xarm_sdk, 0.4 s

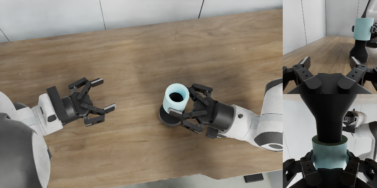R 443 -91 139, 44 88 17, -90 44 0, 61. L 514 100 84, 32 -94 -9, -95 -32 1, 85. Camera 173 46 848, 39 -6 -92, -14 -99 0
right.set_servo_cartesian([443.0, -91.4, 138.9, 1.6, 80.0, 65.4])
right.set_gripper_position(606)
left.set_servo_cartesian([514.3, 99.6, 84.1, 176.0, -84.6, -67.3])
left.set_gripper_position(850)

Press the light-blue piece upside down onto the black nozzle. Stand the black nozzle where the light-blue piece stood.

right.set_servo_cartesian([439.6, -95.3, 129.4, -0.1, 80.2, 64.3])
right.set_gripper_position(207)
left.set_servo_cartesian([514.4, 99.6, 84.3, 176.1, -84.5, -67.4])
left.set_gripper_position(847)
